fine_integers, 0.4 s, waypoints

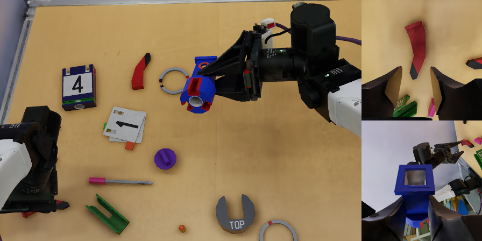R 374 36 240, 9 98 -19, -38 -14 -91, 31. L 204 376 53, -15 49 -86, 97 23 -4, 46. Camera 2 -2 854, 43 12 -90, 6 -99 -10
37410,3649,24001,-17175,4140,2050,3097,20414,37599,5346,-16650,-20844,-4161,4563

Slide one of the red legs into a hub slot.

37509,3650,23610,-17228,4215,2118,1638,20712,38580,5812,-16150,-21110,-4767,4700
